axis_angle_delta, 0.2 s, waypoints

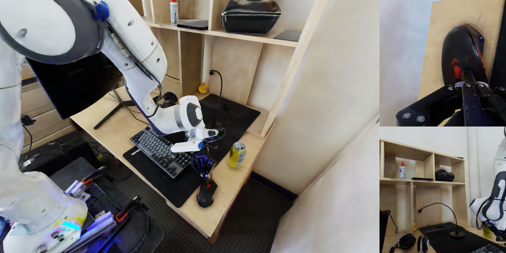R 410 -321 42, -39 -53 -75, -9 83 -55, 0. Camera 94 -467 628, 61 44 -65, 58 -81 -1

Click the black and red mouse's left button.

position: -0.1 0.2 1.9; rotation: 0.99 0.15 -0.04 0.7; gripper: 0.0
